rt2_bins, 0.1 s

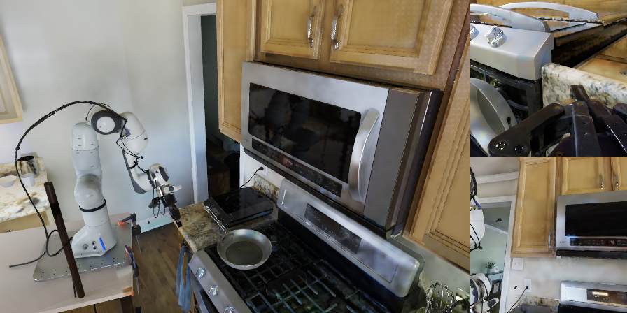R 390 -42 98, 24 -60 -76, -13 76 -64, 0. Camera 237 -1375 1078, 30 86 -41, 94 -33 0

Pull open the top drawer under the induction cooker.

0 127 131 119 130 124 132 255
